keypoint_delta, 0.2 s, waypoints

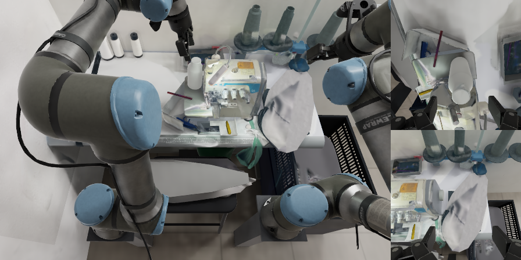R 399 515 539, 2 88 47, 100 -1 -2, 87. L -4 637 703, 26 97 -4, 14 0 99, 80. Camera 919, 2 87 50, 100 -2 0

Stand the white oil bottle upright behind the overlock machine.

L507525499500499496501499505
